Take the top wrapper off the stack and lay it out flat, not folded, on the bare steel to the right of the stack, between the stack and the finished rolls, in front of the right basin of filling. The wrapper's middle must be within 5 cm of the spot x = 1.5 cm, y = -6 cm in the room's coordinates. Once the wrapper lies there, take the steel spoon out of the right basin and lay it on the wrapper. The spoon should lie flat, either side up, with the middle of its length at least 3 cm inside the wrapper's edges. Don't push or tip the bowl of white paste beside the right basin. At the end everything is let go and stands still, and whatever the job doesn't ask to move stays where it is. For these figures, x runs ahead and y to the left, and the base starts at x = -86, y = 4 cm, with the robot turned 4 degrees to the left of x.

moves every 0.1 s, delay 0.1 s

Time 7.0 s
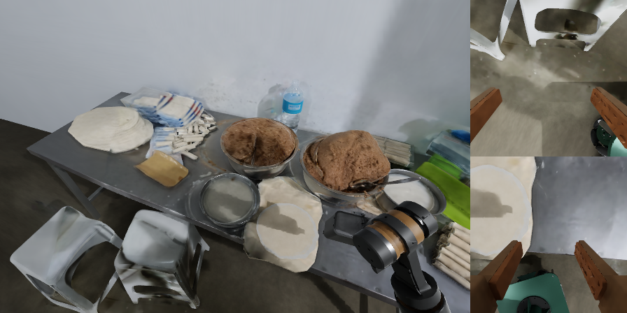C544 R572640318510593534596500472042e588633250 L397730274499592539600500503072e395635173 E500544

B520498518
B519498518
B519498518
B519499518
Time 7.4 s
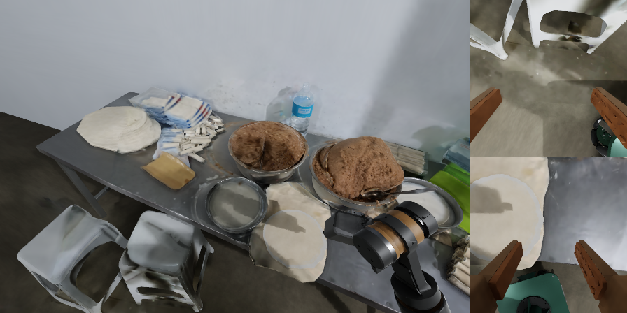C544 R570643313510593534595500470042e584635245 L393733272499592539600500501072e390638171 E500544

B519499519
B514499513
B509500508
B505500504
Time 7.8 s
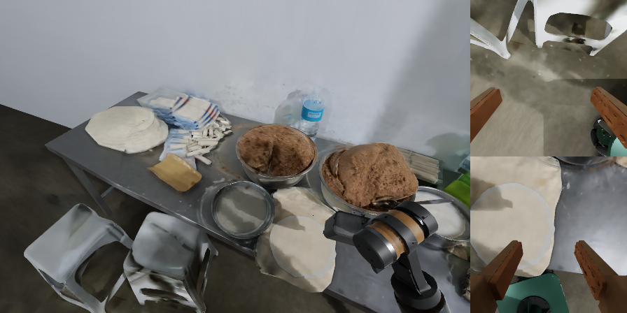C544 R573641318510593534595500470042e588634249 L397731277499592539600500501072e393637176 E500544

hold
hold
hold
hold
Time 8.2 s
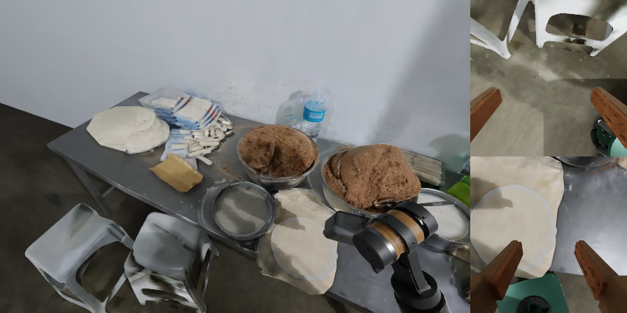C544 R573641318510593534595500470042e588634249 L397731277499592539600500501072e393637176 E500544

R501510500498501500500
R502519500496502501500
R504529500494503502500
R505537501493503502500
R506539501493503502494
